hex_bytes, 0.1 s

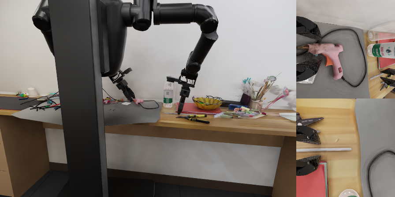R 199 388 1148, -22 98 4, 17 0 98, 29. L -113 362 1376, 60 79 -15, -24 0 -97, 49. Camera 383, 0 25 97, 100 0 0

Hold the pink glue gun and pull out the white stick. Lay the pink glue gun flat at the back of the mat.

80E7FA7AF800800800AD982380C7B9800800800749
